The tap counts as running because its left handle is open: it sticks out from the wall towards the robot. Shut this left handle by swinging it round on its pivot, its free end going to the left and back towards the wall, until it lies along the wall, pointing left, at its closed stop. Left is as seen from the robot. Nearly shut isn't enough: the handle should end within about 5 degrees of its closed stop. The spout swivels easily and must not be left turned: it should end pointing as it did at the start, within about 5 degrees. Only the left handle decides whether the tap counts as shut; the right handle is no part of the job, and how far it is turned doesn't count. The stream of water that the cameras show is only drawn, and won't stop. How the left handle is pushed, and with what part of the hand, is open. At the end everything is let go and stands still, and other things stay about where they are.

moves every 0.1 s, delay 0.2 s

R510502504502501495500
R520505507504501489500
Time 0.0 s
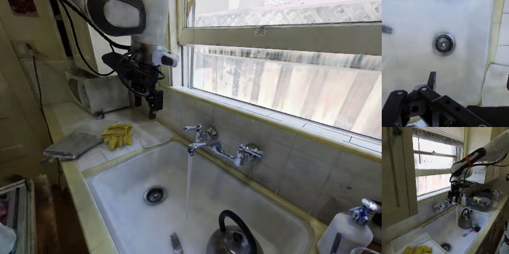C527 R465553376483598510433481571088e390443299

R532508511507502483500
R537510512508503479500
R539511512508503477500
R536510510507503479500
R529508508505503482500
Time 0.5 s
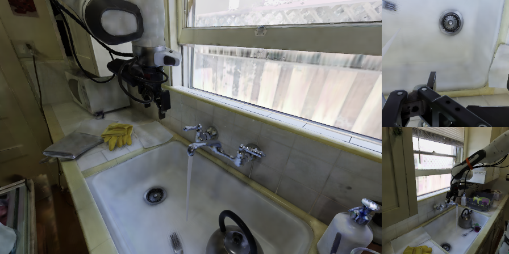C527 R475555380499598518432486572088e390443299

R525506506504503485500
R522505505503502487500
R520504504503502489500
R517503503503502491500
R515503502502502492500
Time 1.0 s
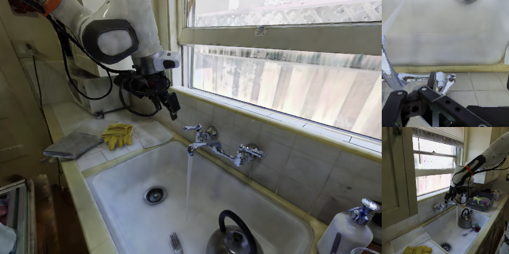C527 R484558384519595525431495572088e392443301

R512502501501502494500
R511501501501502494500
R512501501502502494500
R512501501502502494500
R510502501502502495500
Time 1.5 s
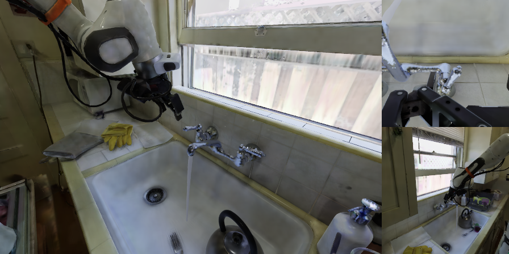C527 R488559385526593527431498573088e393444303

R508501500501502496500
R506501500500501497500
R504500499
R504499499
R504499499
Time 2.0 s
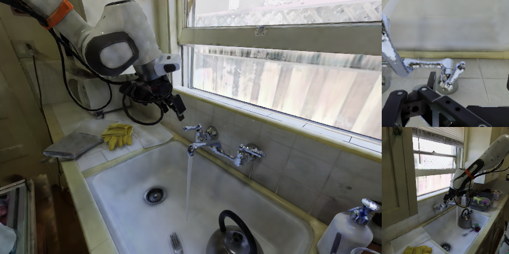C527 R490559386529591528432499573088e394444304

R504499499
R503500499
R502500499
hold
hold
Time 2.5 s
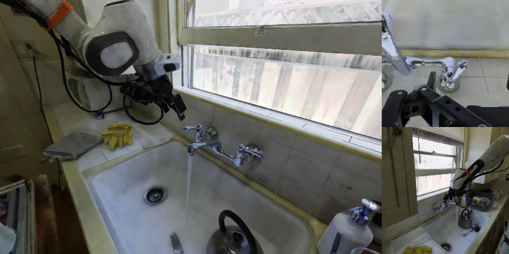C527 R491559386531591528432500574088e394444304

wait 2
R504511509
R508522519
R509524520
R513531525
R518534528
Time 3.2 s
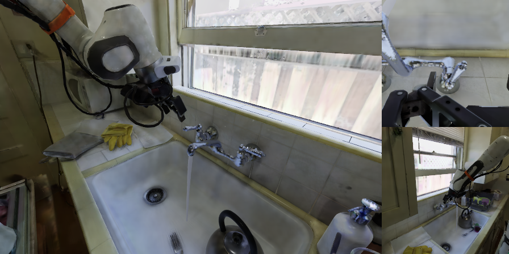C527 R491563388532591528432500574088e397445307

R517526524
R518530524
R518532524
R513528527
R508523529
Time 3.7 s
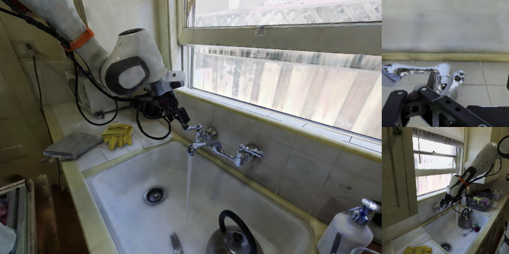C527 R494573394531591528433500574088e406448315

R501513532
R496505532
R495499533
R497497534
R500497535
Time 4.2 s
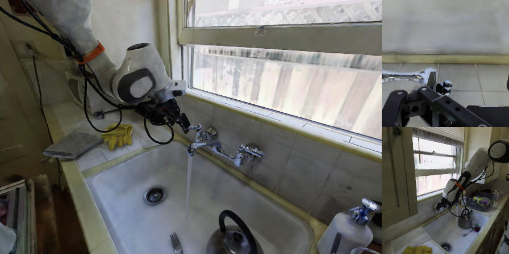C527 R494581402531591528433500574088e412453323

R504497535
R506497529
R509497525
R510497521
R511497518
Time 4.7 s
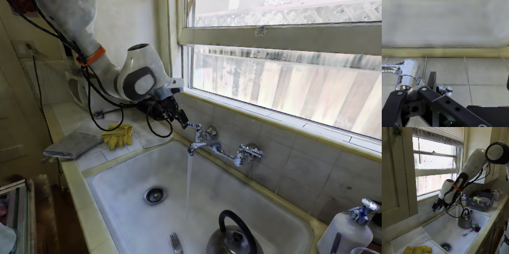C527 R493581411531590530433499574088e412454327

R510497515
R511497513
R512497512
R513497512
R513497512
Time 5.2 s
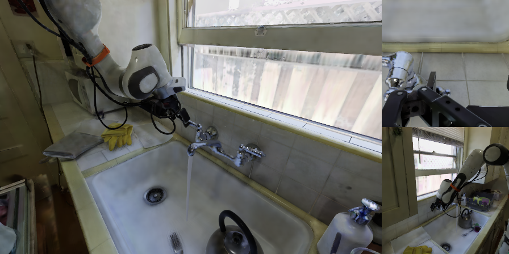C527 R494581415531590530433499574088e413456329

R511497510
R509497508
R508497506
R507497505
R506496505
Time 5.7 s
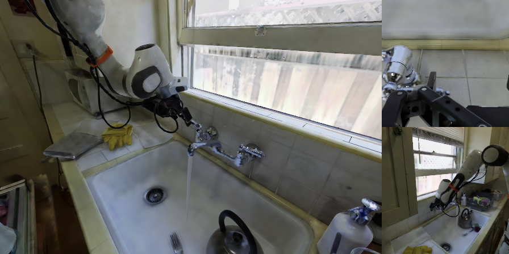C527 R496581417532590529433500574088e414457331

R506496505
R506496506
R506496506
R496492497
R485488488
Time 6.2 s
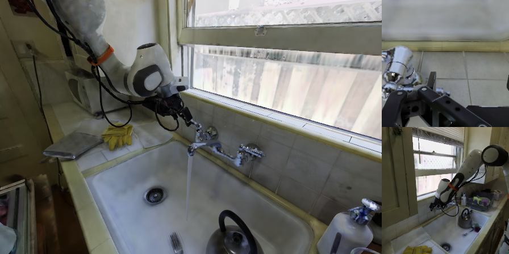C527 R496581417530591528433500574088e414457330

R476479480
R468470471
R464461466
R464456462
R466451462
R469449463
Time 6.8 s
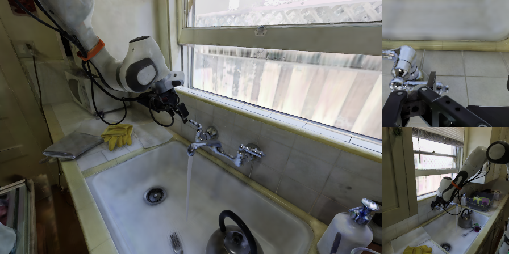C527 R491573413532590529432501574088e408452324

R474463470
R479478477
R482493483
R486501487
R488503489
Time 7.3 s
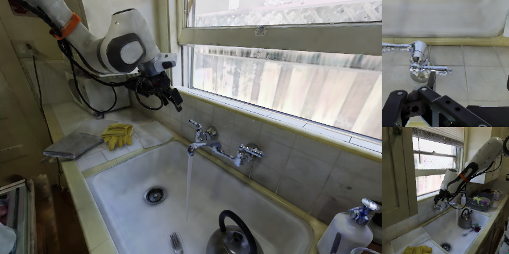C527 R487559406532590529433500574088e400446312

R489502490
R490500492
R493498494
R495497496
R498497498
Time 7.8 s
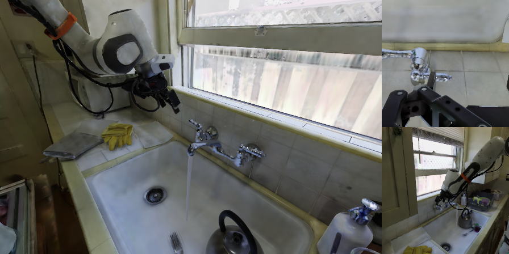C527 R485561404531591528432501574088e399446311

hold
hold
R501502502
R501502502
R502502502
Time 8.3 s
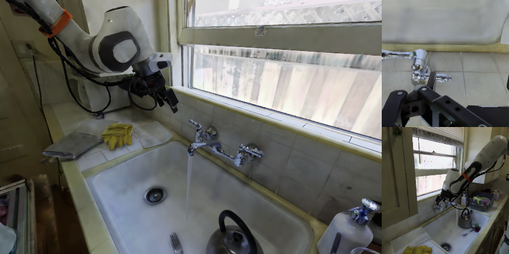C527 R483559403531591528432500574088e398445309

R502502502
R502502502
R502502502
R502502502
R502502502
R502501502
R502500502
R502499502
R502499502
R502499502
R502499502
R501500501
R501500501
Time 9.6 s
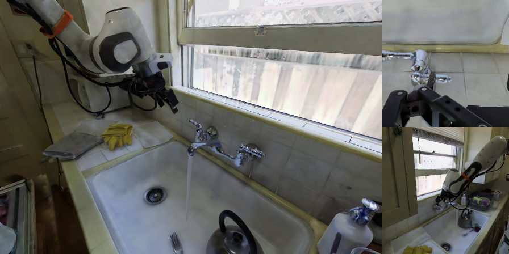C527 R484560403531591528432500574088e398445310

hold
hold
hold
hold
hold
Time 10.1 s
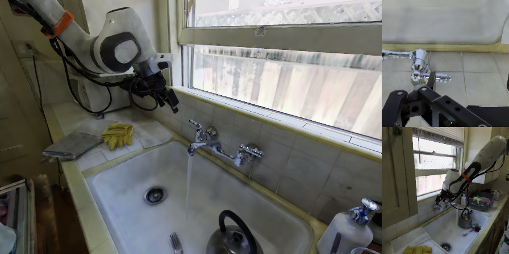C527 R484560403531591528432501574088e398445310

hold
hold
hold
hold
hold
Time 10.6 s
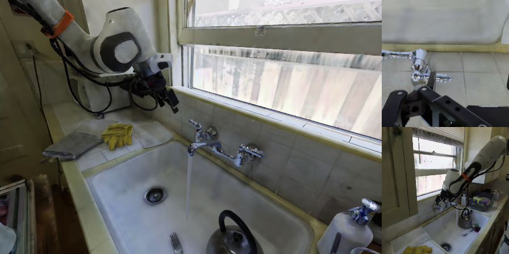C527 R484560403531591528432501574088e398445310

hold
hold
hold
hold
hold
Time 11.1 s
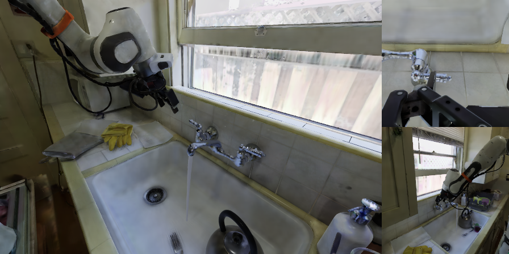C527 R484560403531591528432501574088e398445310

done
